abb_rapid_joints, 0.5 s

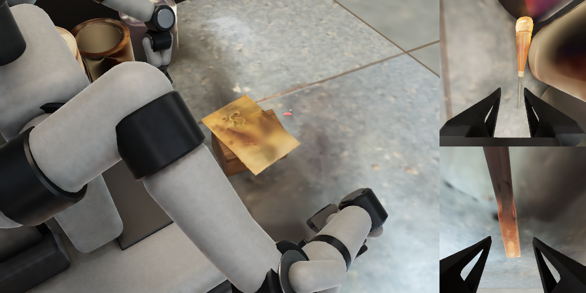R joints -25 48 -42 -83 -97 -52 -26, 412 -280 70, 13 2 -99, 1 100 2, 74. L joints -36 56 -63 -79 -78 -57 -45, 285 378 72, -22 31 -93, 3 95 31, 42. Camera -3 -469 947, 32 51 -80, 84 -54 -1
T_ROB_R: MoveAbsJ [-25.2,48.3,-41.8,-83.0,-97.1,-52.3,-26.2], vmax, fine, tool0;
T_ROB_R: g_MoveTo 73.5;
T_ROB_L: MoveAbsJ [-35.8,56.1,-63.5,-78.6,-78.4,-57.1,-45.1], vmax, fine, tool0;
T_ROB_L: g_MoveTo 42.3;

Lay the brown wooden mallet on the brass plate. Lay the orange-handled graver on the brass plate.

T_ROB_R: MoveAbsJ [-26.1,46.7,-42.0,-80.9,-105.9,-53.4,-19.1], vmax, fine, tool0;
T_ROB_R: g_MoveTo 74.5;
T_ROB_L: MoveAbsJ [-34.8,57.0,-63.3,-78.6,-80.8,-56.5,-43.4], vmax, fine, tool0;
T_ROB_L: g_MoveTo 42.2;
